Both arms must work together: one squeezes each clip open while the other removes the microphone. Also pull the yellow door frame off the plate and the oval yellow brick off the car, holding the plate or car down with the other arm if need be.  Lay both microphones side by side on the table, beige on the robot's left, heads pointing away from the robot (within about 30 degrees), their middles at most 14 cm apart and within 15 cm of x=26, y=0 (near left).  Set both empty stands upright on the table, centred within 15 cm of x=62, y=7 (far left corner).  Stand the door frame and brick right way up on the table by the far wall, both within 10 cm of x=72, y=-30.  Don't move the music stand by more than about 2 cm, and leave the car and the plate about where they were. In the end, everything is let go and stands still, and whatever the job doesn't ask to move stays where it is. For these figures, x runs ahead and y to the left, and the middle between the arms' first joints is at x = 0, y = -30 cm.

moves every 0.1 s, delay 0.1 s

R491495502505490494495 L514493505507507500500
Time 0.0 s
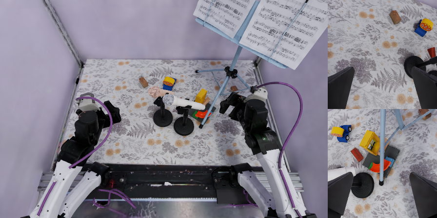C560 R573683363500541591593533486088 L440684356499535594595470512088

R483490504510480487495 L529485509515515499500
R471486504516469480493 L552484511522524499494
R461480505522462475500 L568480511528530497494
R450474502527457474493 L582480507530534496493
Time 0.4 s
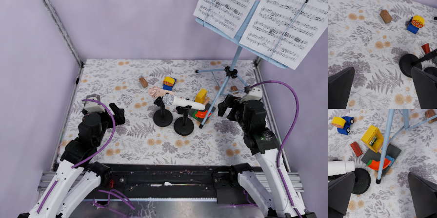C560 R569686364489540591597523501081 L448686357512529595596471497085

R444472500530455474495 L587480503530534494500
R440473498532455474492 L588479498530533493495
R439475496534455475495 L589481495529532493500
R438476495535456476493 L583483491528530493495
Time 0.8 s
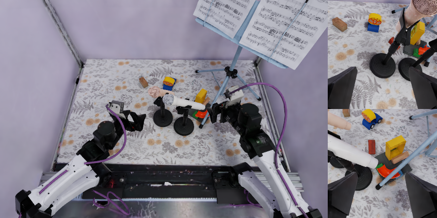C560 R553683363458527586589497545073 L473691357545512589588474459079

R438477494536457477500 L578481487528528492500
R441480494536459479500 L569480486528526492500
R444487493534461480500 L563479484528526492500
R456490495531467483500 L549480491526523493500
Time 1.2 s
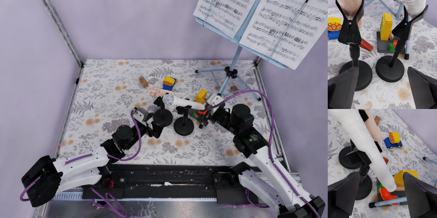C560 R536681361429519568560465572068 L497699355568503573573484433075

R463491497527471486500 L538482497524521495500
R476491499520480492500 L524484504518514496500
R484493502514487495500 L514492510512508498500
R490490501510492498500 L507487510509503497500
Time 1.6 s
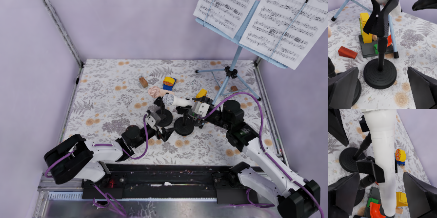C560 R526683361417520552534445576068 L507706354580499560559494420075

R493488500508495500500 L506481508508502495500
R495487500506496501500 L506474505508502494500
R496487500506497502500 L505474505508501494500
R496487500505497502500 L505476505507501495500
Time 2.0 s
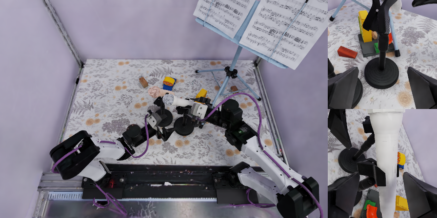C560 R525684361415521549530442576068 L508708355581499558558496419075

R497487501505498502500 L504477505507500495500
R497489501504498501500 L504479505506500495500
R498491501503499501500 L503484504504500496500
R499493501 L501491502
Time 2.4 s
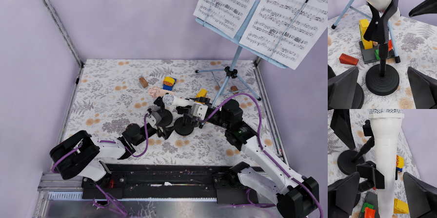C560 R524683361414519548529441575068 L509703356582493557557498418075

R500493501 L500498501
R500493501
R500494501 L500502499
R500496500 L500502499
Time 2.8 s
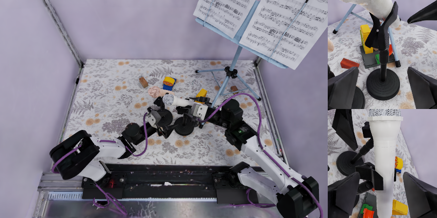C560 R524681361414518548529440574068 L509701357582491557557498418075

hold
L500502500
L500502500
L500502500
L500502500
L500502500
L500502500
R493498507501502501500
R486496514502503501500 L500502500
R480497516502502501500
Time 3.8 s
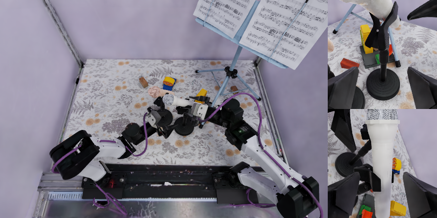C560 R523681361414517547529439574068 L509701357582491557557498418075

R478496516
R481495514502502502500
R483494512501502502500
R486495509500501502500
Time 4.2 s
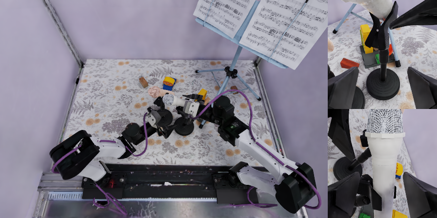C560 R517682365413518547527439574068 L509701357582491557557498418075

R489496507
R493496504500501502492
R495496503500501502493
R497495503500501502495
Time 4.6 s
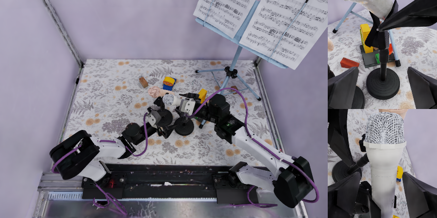C560 R514683366413518546527439574063 L509702357582492557557498418075

R498495503
R498496503
R498497502
R498497502499501501491
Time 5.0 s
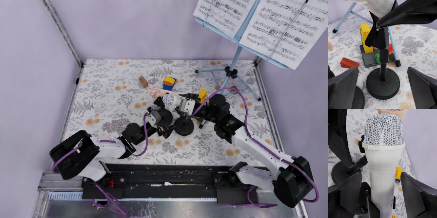C560 R513682366413518546527439574061 L509702357582492557557498418075

R499498501500501501491
R499498501500501500493
hold
hold
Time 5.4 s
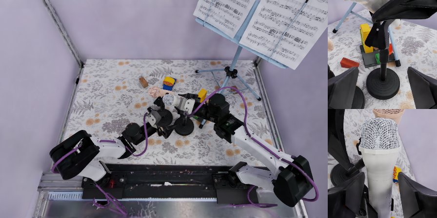C560 R513681367413517547529439574052 L509702357582492557557498418075

hold
R500502499499500500491
R500502499499499500491
R500502499499499500493
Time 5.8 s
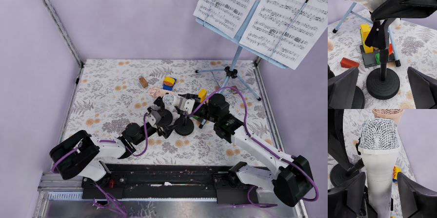C560 R513681367414517548529439574047 L509702357582492557557498418075

hold
hold
hold
R501501500500500500460
R501501500500500500460
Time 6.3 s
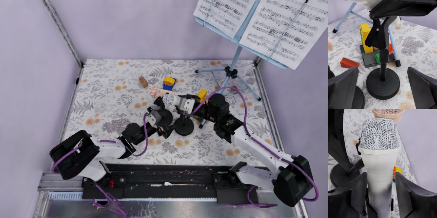C560 R513681367414517548529439574039 L509702357582492557557498418075

R500501500500500500466
R500501500500500500466
R500501499500500500466
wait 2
R497501490500491499490
R494500481500482499490
R495500477500475500490
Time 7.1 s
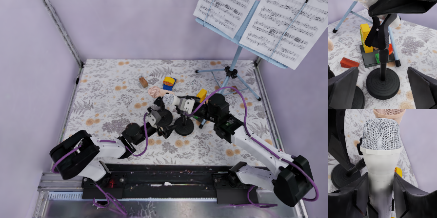C560 R513681366413517546527439575034 L509702357582492557557498418075

R498499477500471500490
R503499488500479500490
R505499499500487499490
R503499500501493499490
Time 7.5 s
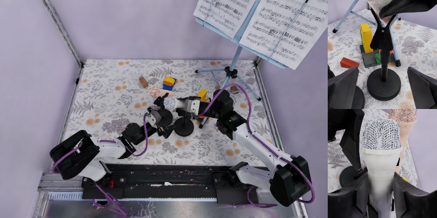C560 R513681363405516528513440579034 L509702357582492557557498418075

R502499501501496499490
R501499500501497499490
hold
hold
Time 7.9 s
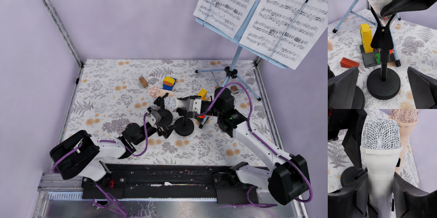C560 R513681363404516524510441580034 L509702357582492557557498418075

hold
hold
hold
hold
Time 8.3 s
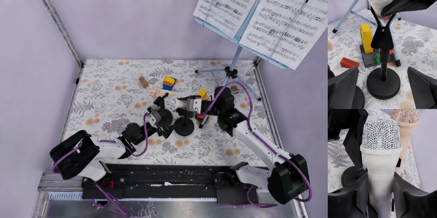C560 R514681363404517523509441580034 L509702357582492557557498418075

hold
hold
L505493505502499497500
L511486510505498494500
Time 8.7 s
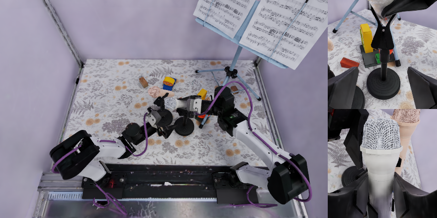C560 R514681363404517522508441580034 L509702357582492557557498418075

L516485513505498493500
L518481515506498492500
L516479513506498492500
L515480510506498492500
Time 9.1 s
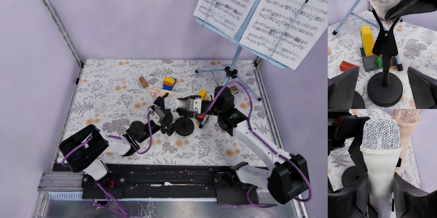C560 R514681363404517522508441580034 L513703361581490558558498419075

L514483508505499493500
L513485507504499494500
L511487506503499495500
L509488504503499496500
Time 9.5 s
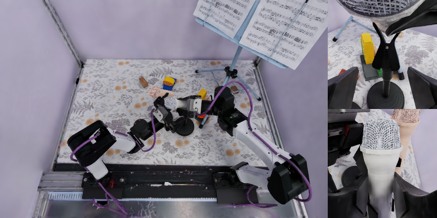C560 R514681363404517522508441580034 L517701364580486558559498419075

L506489501503499496491
L504491500502499497491
L502491500502500497493
L502490500502500497500
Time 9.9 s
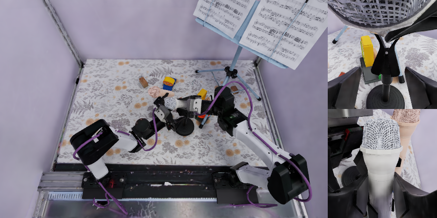C560 R514681363404517522508441580034 L519701365580485558559498419067

L502490500502500497500
L502490500502500497500
L502491500502500497489
L501494499502500498489
L501497499501500499492
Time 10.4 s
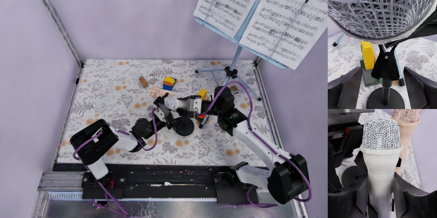C560 R514681363404517522508441580034 L519699365580482558559499419060

hold
hold
hold
L500501500499499500489
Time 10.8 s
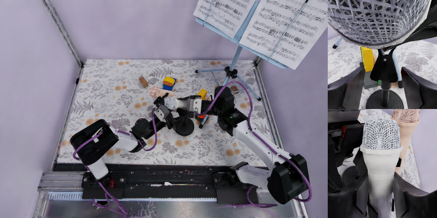C560 R514681363404517522508441580034 L519698365579481558559499419056

L500501500499500500489
L500501500500500500492
L499502501
hold
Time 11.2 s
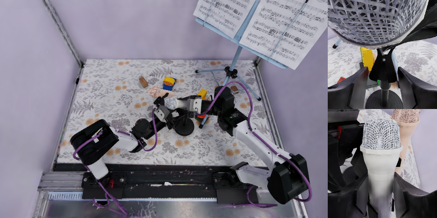C560 R514681363404517523508441580034 L520698364579481558559498419046

hold
L499501501500500501460
L499501501500500501460
L499500501500499501465
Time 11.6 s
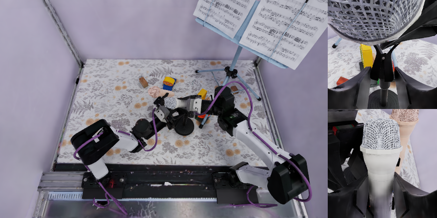C560 R514681364404517524509440580034 L520698364579481558559498419033

R499500498 L499500500500500500472
R499500498 L499500500500500500472
R499500498 L499500501500499500472
R499500498
R499500498
R499500498
R499500498
R501499497498499499490
R503499496496499498490
R504490496495500497490
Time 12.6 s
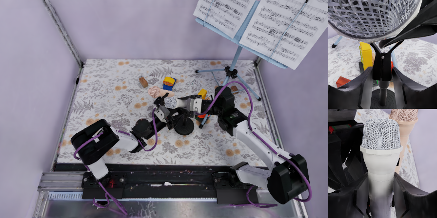C560 R514681364404517524509440580034 L520698364580481558558498419029

R506481497493500497490
R502467497494502497490
R499455497497503498490
R493448496498503498490
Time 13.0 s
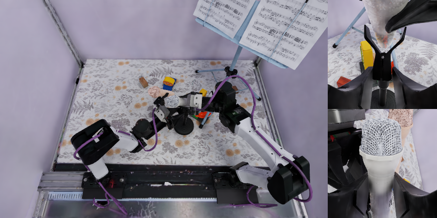C560 R514673364404518523508442581035 L520698365579481558559498419029

R489462490493503496490
R486473487489501494490 L500499500499501502490
R487480489488501494490 L500499500498501503490
R491489495489502495490 L500492499499501502490
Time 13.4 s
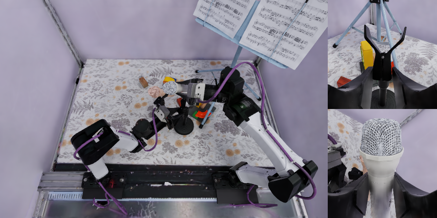C560 R510648361403511523510434574034 L520698365579482559559498419029

R494495498490502496490 L501484498501501500490
R497509500489502495490 L502485499
R498518502489502495490 L502485499
R499525502488503494490 L502485500503501498490
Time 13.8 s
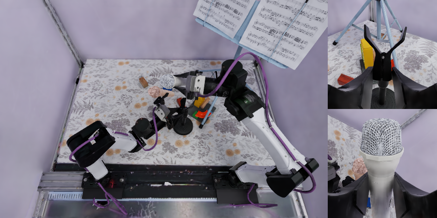C560 R507638360403509522510432573034 L519698364579485559559498420029

R500527501488503494490 L502485499503501498490
R499526501488502494490 L502485499503501498490
R500525501489502495490 L502485499503501498490
R500522501490502495490 L502486500503501497490
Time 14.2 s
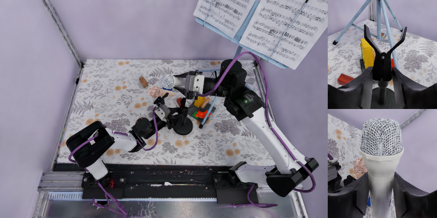C560 R507639360403512523510434574034 L519698364579485559559498420029

R500517500492501496490 L501486500503501497490
R500512500495501497490 L501487499503501496490
R500507500 L502487498503501496490
R500502500 L501487498503501496490
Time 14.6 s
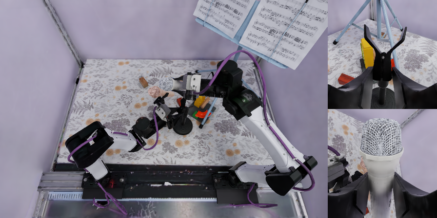C560 R507644360404517523509440579034 L519698365579486559559498420029

L501487499503501496490
L500487500503501496490
L500488500503501496490
L501488499503501496490
L501488499502500496490
L500489500502500496490
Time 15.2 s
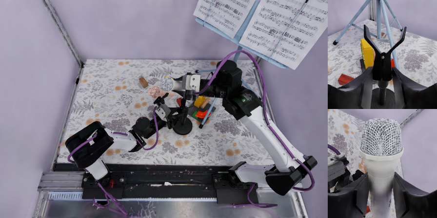C560 R507645360404518524509440580034 L519698364580486559559498419028

L500490500502500497490
L500491500502500497490
L500493499
L500496499
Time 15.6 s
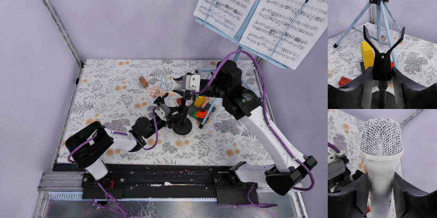C560 R507645360404518524508440580034 L520696365579483559559499419028

hold
hold
L500502500
L500503500
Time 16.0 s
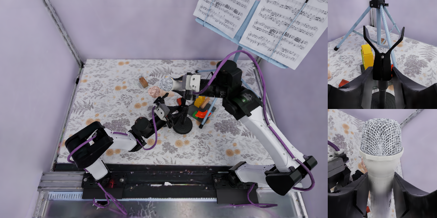C560 R507644360404518524509440579034 L519694365579481558559499419028

L500502500
L500503500
L500502500
L500502500
L500502500
L500502500
L500502500
L500503500497500503490
L501504501495500506490
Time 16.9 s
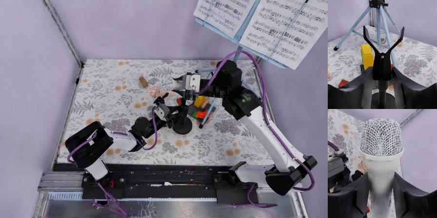C560 R507644360404517524509440579034 L520694364579481558559499419028

L501491500496501504490
L502479499497501502490
L491478488498503499490
L479482478498505497490
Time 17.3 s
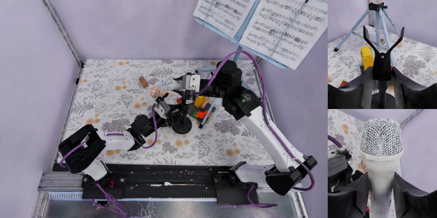C560 R507644360404517524509440579034 L519689364580482558558499419028

L463495468495506501490
L451512462490506507490
L444520463488504511490
L444522465487502512490
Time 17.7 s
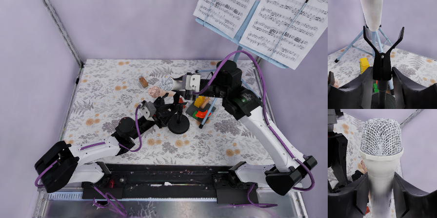C560 R507644360404517524509440579034 L508674354581474553554498416028

L443515474491499507490
L442512483494496504490
R501511504490508497490 L443521506494490504490
R501523508479517493490 L446530525494485505490
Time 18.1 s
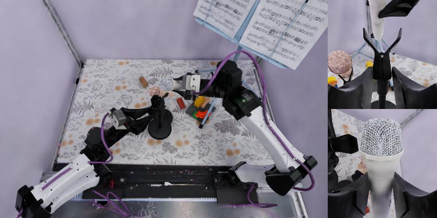C560 R507644360404517524509440579034 L486661343577464552556501417028

R492532506469525490490 L450532548494479505490
R485536504462531488490 L454535563493476504490
R469538501461533489490 L459531571494478502490
R461542499460535489490 L463524575496480500490
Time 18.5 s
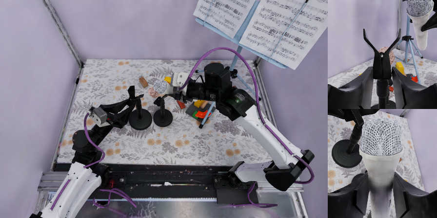C560 R502651359411532533518458589034 L467661354562462568575504434028

R455548499463535490490 L465523579496482500490
R453549501467535491490 L464521580497483499490
R454554505471536492490 L464515579499484499490
R455555508475536493490 L463508580501484499490
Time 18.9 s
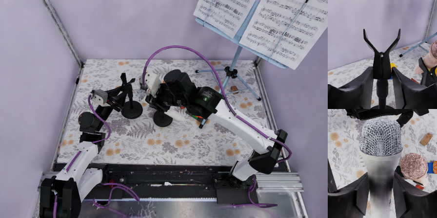C560 R485666355426554539537485592034 L456673380549472583586499449028

R457558511478537495490 L463504578504485499490
R460560513480536496490 L462508579503485498490
R466561516482537498490 L460518580501484498490
R471561519483537500490 L459527580498484498490
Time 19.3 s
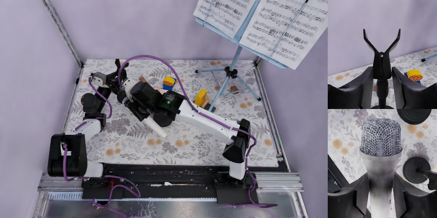C560 R469685356443569545561499579034 L447676404539472588591499459028

R477567524484539501490 L461531575497485499490
R481572526484541502490 L462532569497486499490
R486576527485541502490 L468529556499487500490
R490578527485542502490 L473527545499489500490
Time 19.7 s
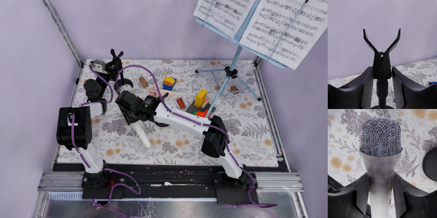C560 R460707361459577549583509555034 L438683426530473592595497468028

R492567524489534501490 L482526528500492500490
R493554525493527501490 L488526517500494499490
R497541522497518502490 L491527510500495499490
R499533520500513503490 L492528508499495499490
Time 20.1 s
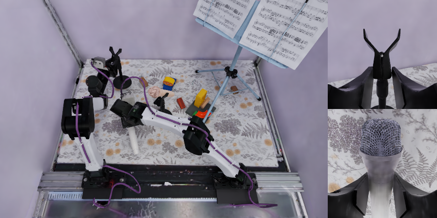C560 R455730364473583548594514530034 L435688435527473592596498472028

R503527516501509501490 L492528508498495499490
R506529513501507499490 L492527508498496499490
R508528511501506497490 L493525507497496499490
R509529511500506496490 L493524507497496499490
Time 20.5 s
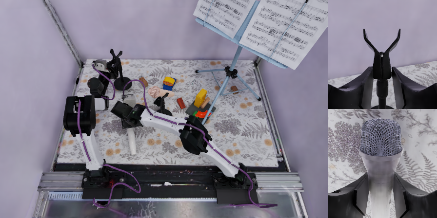C560 R454736366473583549595517525034 L435693436526473593596498472028

R510527510500505495490 L493519506497496499490
R511524509500505495490 L493516505498496499490
R511520509500505495490 L493515505498496499490
R511517509500505496490 L493515504498496499490
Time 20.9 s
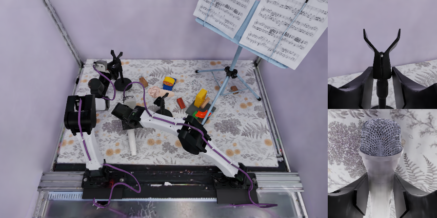C560 R454739366473583549596516524034 L435695436526473593596497472028

R511515509500505496490 L493515504497496499490
R511516509500505496490 L493515504497496499490
R511516509500505496490 L494514504497496499490
R511516509500505495490 L495514503497497500490
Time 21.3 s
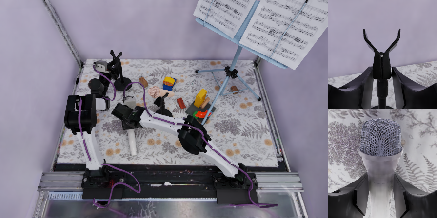C560 R454739366473583549596517524034 L434695437525472593596497474028

R511515508500504495490 L497514502496498500490
R510513507500503496490 L499513501496499500490
R507506505501502497490 L499513501495500500490
R505500502 L500513501495500501490
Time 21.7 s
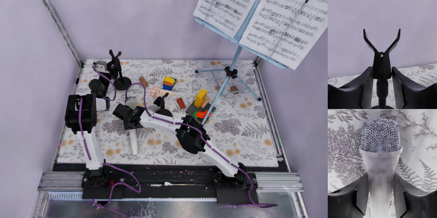C560 R456743368477584549597515520035 L433695437522471593597497476028

R503498499 L500512501495500501490
R501499497 L501512501496500501490
R501499497 L500512501496500500490
R501499497 L501512501496500500490
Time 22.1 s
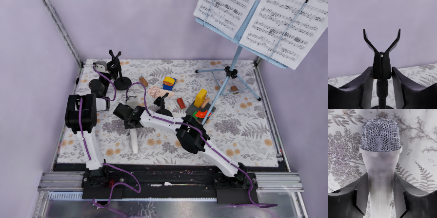C560 R457743369478583551597513519034 L433695437522471593597497476028

R501499496 L501512501496500500490
R501499497 L500512501496500500490
R500498497 L500511501496500500490
R499496498 L500511501496500500490
R497496498 L501511501496500500490
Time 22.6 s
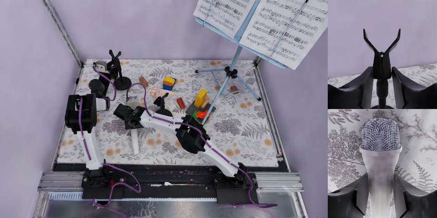C560 R458744368480584550597512519034 L433695437522471593597497476028

R497495499 L501511500496500500490
R497495499 L500511500496500500490
R497495500 L500511500496500500490
R497495500 L500510500496500500490
R497496500 L500510500496500500490
R498496500 L500510500496500500490
R498496500 L500509500497500500490
